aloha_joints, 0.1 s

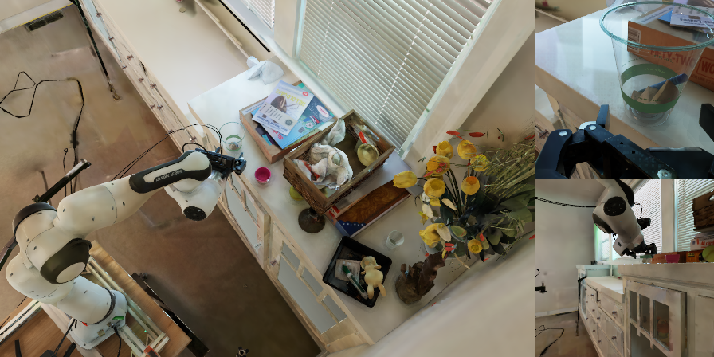R joints 14 2 -20 -123 105 150 59, 694 -19 35, 82 40 -40, 44 -90 1, 87. Camera 239 -595 1245, 34 29 -89, 66 -75 0
[0.243, 0.034, -0.350, -2.145, 1.835, 2.622, 1.028, 0.99]

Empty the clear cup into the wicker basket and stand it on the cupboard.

[0.247, 0.112, -0.343, -2.076, 1.881, 2.606, 1.012, 1.00]
